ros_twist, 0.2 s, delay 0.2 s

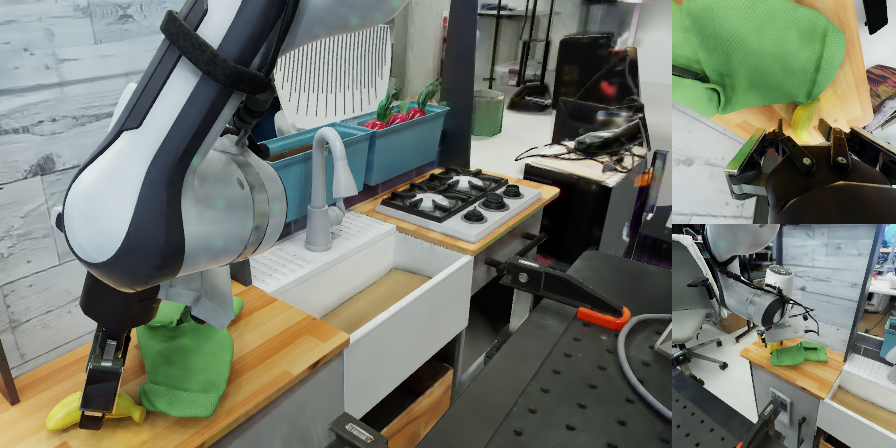R 685 149 21, 19 28 -94, -81 59 1, 61. Camera 194 333 437, 59 -69 -42, -76 -65 0

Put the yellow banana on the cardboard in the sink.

twist: {linear: {x: 0.001, y: -0.002, z: 0.001}, angular: {x: 0.01, y: -0.03, z: 0.01}}
gripper: {position: 0.002}
